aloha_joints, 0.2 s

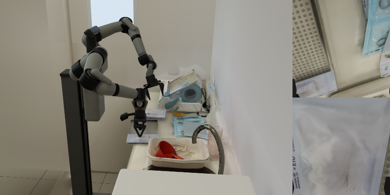R joints -39 76 -57 -126 -57 -48 -57, 290 -208 56, 0 0 -100, -7 100 0, 81. L joints -110 33 -113 -111 -120 -24 9, 364 26 183, 32 -27 -91, 94 -3 34, 82. Camera 463 -1760 829, -8 94 -34, 100 9 0
[-1.911, 0.570, -1.965, -1.936, -2.093, -0.420, 0.157, 0.91, -0.673, 1.323, -1.003, -2.201, -0.992, -0.841, -0.987, 0.89]

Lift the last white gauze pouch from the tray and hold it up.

[-1.918, 0.568, -1.960, -1.935, -2.083, -0.425, 0.159, 0.92, -0.661, 1.317, -1.003, -2.192, -1.007, -0.832, -0.980, 0.89]
